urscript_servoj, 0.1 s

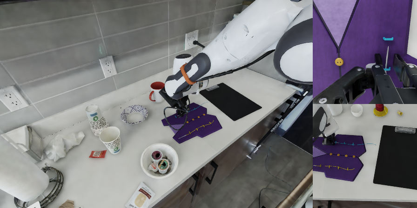R joints 30 41 -22 -104 22 141 89, 637 97 18, 0 0 -100, 100 -7 0, 22. Camera 159 500 631, 67 -35 -65, -51 -86 -6
servoj([0.5153, 0.7191, -0.3884, -1.8120, 0.3811, 2.4623, 1.5523])
rq_move(190)

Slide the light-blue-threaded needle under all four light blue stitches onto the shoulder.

servoj([0.5168, 0.7208, -0.3869, -1.8087, 0.3823, 2.4620, 1.5556])
rq_move(197)
